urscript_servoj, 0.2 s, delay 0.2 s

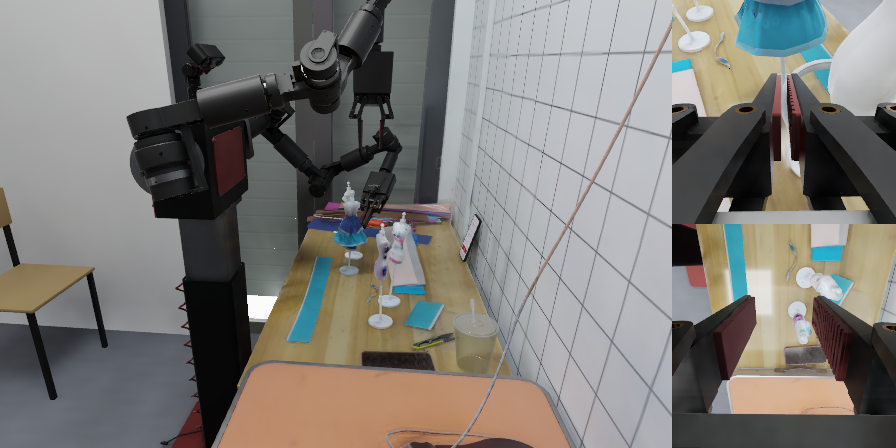R joints 17 75 64 -49 61 138 -35, 423 -98 453, 0 -1 -100, 100 0 0, 43. L joints 48 78 -97 -80 -81 104 66, 401 183 133, -29 -77 -57, -93 36 -1, 4. Camera 448 -1217 640, -9 93 -34, 99 10 0
servoj([0.3018, 1.3029, 1.1254, -0.8561, 1.0714, 2.4022, -0.6100]) # right
rq_move(127) # right
servoj([0.8421, 1.3628, -1.6973, -1.3973, -1.4118, 1.8208, 1.1544]) # left
rq_move(243) # left

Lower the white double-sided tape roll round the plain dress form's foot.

rq_move(121) # right
servoj([0.8637, 1.3790, -1.6911, -1.3589, -1.3866, 1.7979, 1.2078]) # left
rq_move(255) # left
